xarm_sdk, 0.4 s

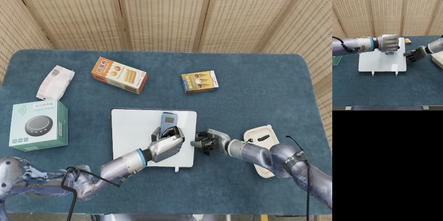R 419 -102 85, 6 99 10, 63 4 -78, 5, tips -20 100 105, -40 110 134, -45 75 99, -54 73 77, -71 74 70. L 444 -14 138, 77 3 -64, 3 -100 -1, 54, tips -1 90 124, 14 135 150, 23 79 88, 35 78 70, 53 83 64. Camera 235 -2 847, 37 0 -93, 5 -100 2
right.set_servo_cartesian([418.6, -101.7, 85.0, -82.7, -38.5, -7.8])
right.set_gripper_position(42)
right.move_thumb(-19.8, 100.4, 105.2)
right.move_index(-40.3, 109.5, 133.8)
right.move_middle(-44.8, 75.4, 99.5)
right.move_ring(-53.8, 73.3, 77.5)
right.move_little(-71.1, 73.9, 69.9)
left.set_servo_cartesian([444.4, -13.5, 138.0, -179.0, -50.0, 1.1])
left.set_gripper_position(465)
left.move_thumb(-1.3, 90.1, 123.6)
left.move_index(13.9, 135.5, 149.7)
left.move_middle(22.5, 78.7, 88.3)
left.move_ring(34.8, 78.4, 70.0)
left.move_little(53.0, 83.3, 64.3)

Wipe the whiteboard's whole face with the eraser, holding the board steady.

right.set_servo_cartesian([418.5, -101.6, 85.0, -82.7, -38.6, -7.8])
right.set_gripper_position(0)
right.move_index(-40.3, 109.2, 133.7)
left.set_servo_cartesian([399.5, -13.4, 100.1, -179.0, -48.9, 1.3])
left.set_gripper_position(381)
left.move_thumb(-1.3, 89.9, 123.9)
left.move_index(14.0, 135.0, 149.7)
